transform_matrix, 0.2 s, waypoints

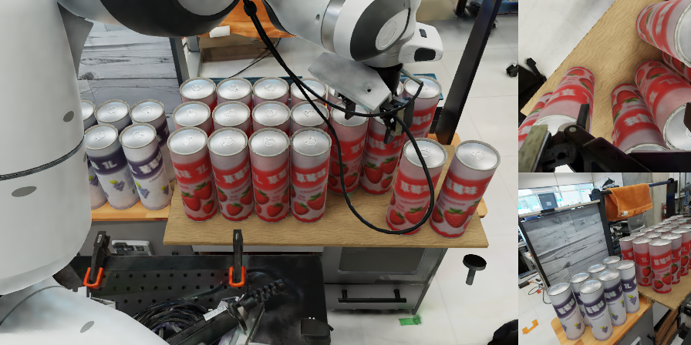R 501 -355 319, 2 -2 -100, 71 70 0, 88. Camera -131 -209 908, 66 6 -75, 5 -100 -4
matrix: -0.700 0.714 0.021 0.501 0.713 0.700 -0.024 -0.355 -0.032 -0.002 -1.000 0.319; gripper: 0.088

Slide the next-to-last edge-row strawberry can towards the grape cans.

matrix: -0.717 0.698 -0.001 0.493 0.698 0.717 0.001 -0.418 0.001 0.000 -1.000 0.289; gripper: 0.089
